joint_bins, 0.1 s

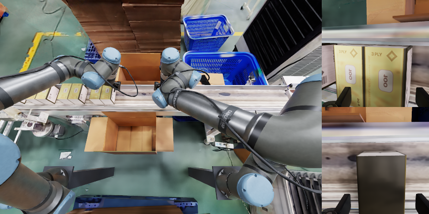R joints -44 -113 -98 -60 92 46, 509 -133 92, 0 0 -100, 0 -100 0, 88. L joints -111 -114 -95 -72 113 -24, 524 242 106, 0 40 -91, 0 -91 -40, 87. Camera 102 -91 816, 39 -1 -92, 0 -100 1

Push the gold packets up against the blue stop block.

128 128 128 128 128 128 255 129 127 126 131 128 128 255
